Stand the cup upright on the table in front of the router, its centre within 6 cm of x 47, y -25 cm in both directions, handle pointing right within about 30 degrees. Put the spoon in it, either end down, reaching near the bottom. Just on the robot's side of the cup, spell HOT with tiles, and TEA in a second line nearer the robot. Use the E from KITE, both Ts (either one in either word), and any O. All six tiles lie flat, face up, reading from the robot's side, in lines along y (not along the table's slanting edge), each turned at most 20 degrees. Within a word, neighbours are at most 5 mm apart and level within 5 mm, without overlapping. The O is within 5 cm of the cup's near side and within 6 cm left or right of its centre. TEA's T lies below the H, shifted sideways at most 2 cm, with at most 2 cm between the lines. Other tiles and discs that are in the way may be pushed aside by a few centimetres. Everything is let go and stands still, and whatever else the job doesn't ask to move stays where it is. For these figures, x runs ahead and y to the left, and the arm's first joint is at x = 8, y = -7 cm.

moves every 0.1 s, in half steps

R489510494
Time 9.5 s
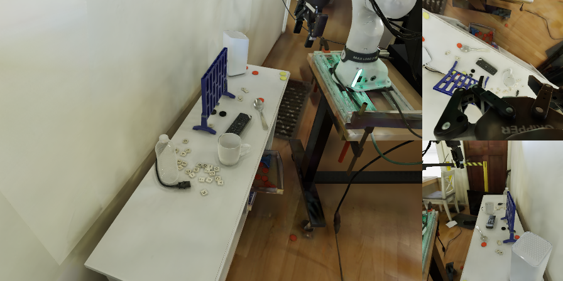C545 R569613460486599501515503401088e682521511

R482520487500502500500
R454550470501506498490
R430578452500508496490
R406604439500512494484
R390620428502514490491
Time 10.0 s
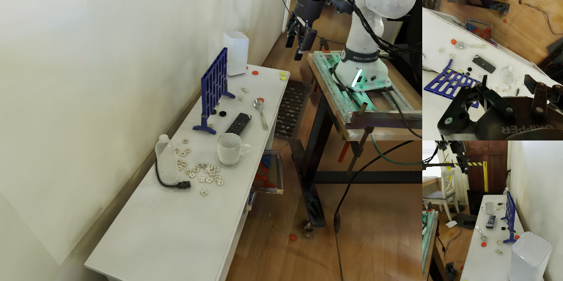C545 R561623454485599501512503401073e669516506

R379628420501514487484
R375630412499514487491
R373632407496514488485
R372632404494514487492
R373634405494516487485
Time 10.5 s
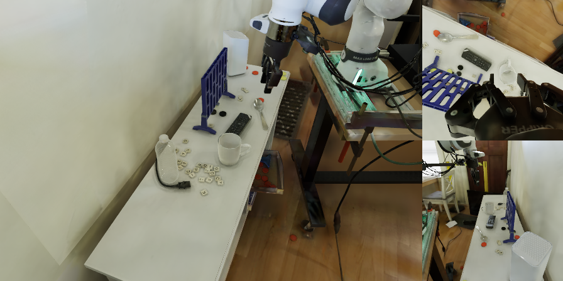C545 R542645442489599504505505400050e628515497

R373634405493516489491
R371634406493516489485
R372634409495516490492
R372636409497516492491
R374636409498516493500
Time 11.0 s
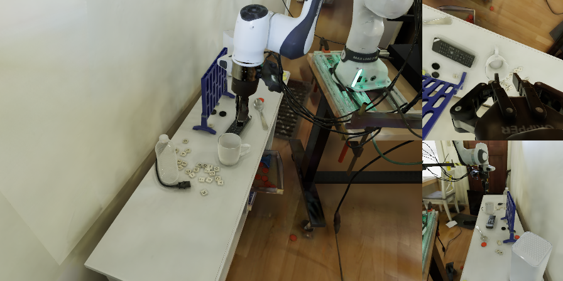C545 R521667427494600500497500400032e593532493

R374636414501516492500
R376634416503516493500
R374634420503516493500
R374634420504514495500
R389628432504512495500
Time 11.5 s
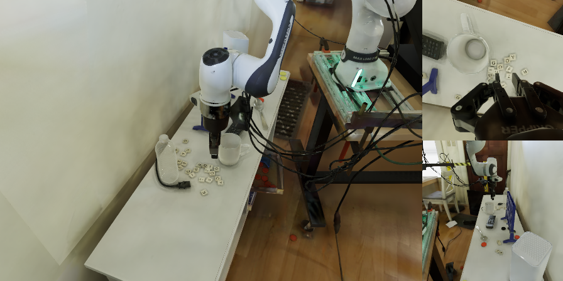C545 R501690413498600499489498401031e575559483

R407620441504512495500
R438598461503508497500
R460576476503506497500
R477544487
R487520495
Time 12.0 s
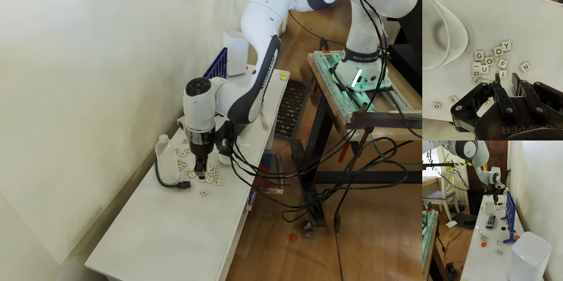C545 R492705407499600499485499401031e570580476

R492504499
R497498501
hold
R503502503
R503504503
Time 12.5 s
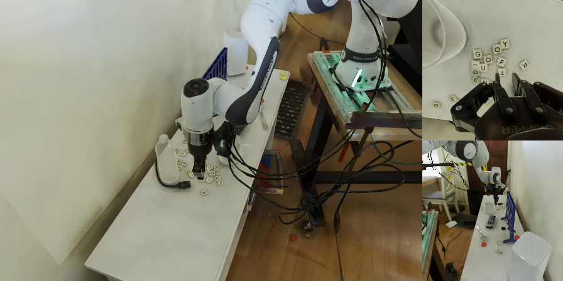C545 R491705407500600500484500401031e571582475

R501504503
R499504502
hold
hold
hold
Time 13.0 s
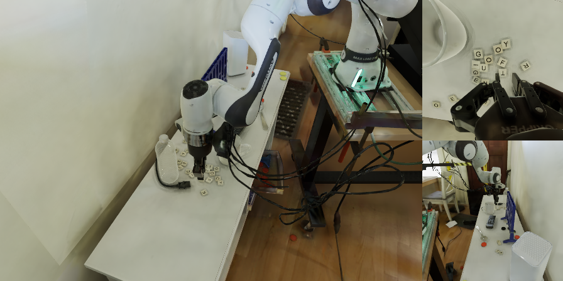C545 R491706407500600501485501401031e571583474

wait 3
R504510501
R504520501
R506526502
R504524501
R498522499
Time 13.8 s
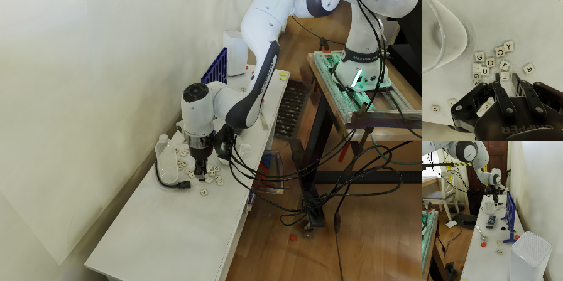C545 R492709408502600501485501401031e571584474

R495520496
R493516495
R493516495
R494516493
R492514493
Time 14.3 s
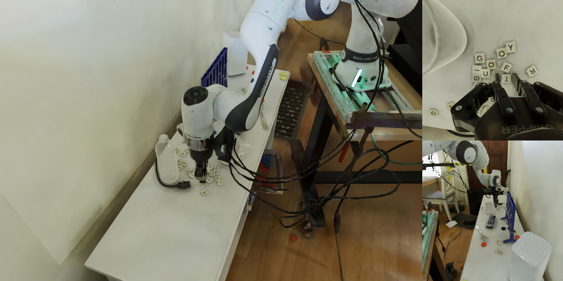C545 R493711408502600501485502401031e571586474

R492514493
R492510493
R493508495
R493506495
R493504495
